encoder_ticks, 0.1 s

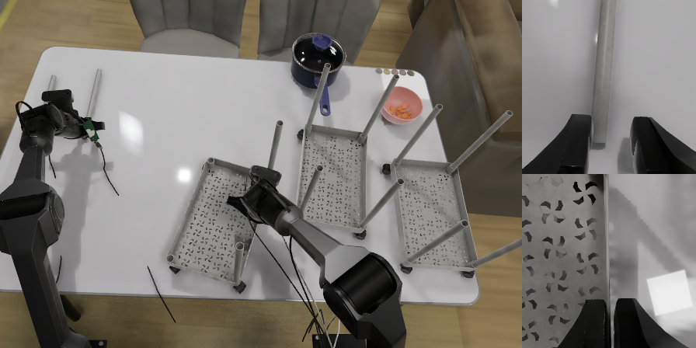R joints 37 115 -85 -15 51 64, 357 -50 61, 23 -5 -97, -23 -97 -1, 2. L joints 16 148 -125 -11 48 12, 575 438 39, 51 2 -86, 11 -99 5, 22. Camera -3 -2 919, 48 -4 -88, 5 -100 8
2472,3359,1077,1879,2624,2779,2,2225,3729,623,1928,2592,2179,22

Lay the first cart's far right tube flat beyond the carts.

2473,3372,1067,1879,2647,2775,0,2219,3656,714,1856,2591,2105,34
